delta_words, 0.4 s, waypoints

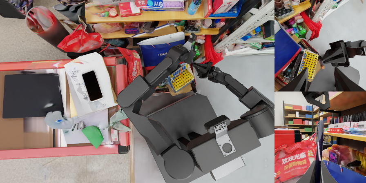R 339 1188 258, -88 -31 37, 39 0 92, 8. L 285 1069 289, 59 78 22, 72 -38 -58, 39. Camera 1654, 0 100 8, 100 0 0

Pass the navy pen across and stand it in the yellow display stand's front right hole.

R left 1 down 2 near 1 tipaway 0 close 5 L right 4 down 4 near 1 tipaway 0 open 1
